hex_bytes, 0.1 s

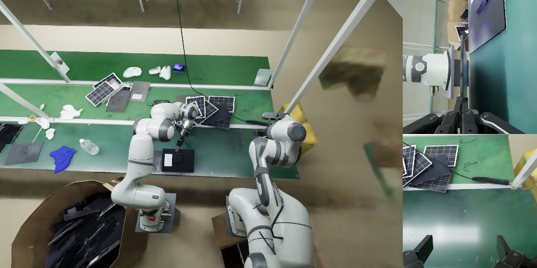R 336 856 464, 3 88 47, 100 0 -6, 88. L -184 1192 514, -37 36 -86, 2 93 38, 5. Camera 1265, -1 88 48, 100 1 0

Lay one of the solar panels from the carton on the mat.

8008008008008008000007FF81F80E800800800FFC
